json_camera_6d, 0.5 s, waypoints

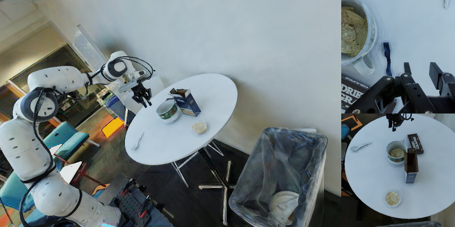R -142 -54 1031, 46 83 31, -84 31 44, 32. Camera 519, -50 -71 -50
{"arm": {"position": [-0.142, -0.054, 1.031], "rotation": [-0.270, 0.463, -0.844, -0.844, 0.309, 0.439], "gripper": 0.032}}

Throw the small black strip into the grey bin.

{"arm": {"position": [-0.099, -0.086, 1.050], "rotation": [-0.224, 0.446, -0.867, -0.858, 0.331, 0.392], "gripper": 0.032}}
